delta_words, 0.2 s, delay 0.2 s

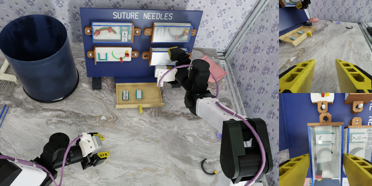R 188 660 558, -40 24 88, -2 -97 25, 70. L -42 786 240, 85 35 39, 41 0 -91, 46. Camera 841, 9 85 51, 99 -11 0

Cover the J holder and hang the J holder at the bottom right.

R right 1 down 4 tipaway 0 close 13 L right 0 open 1
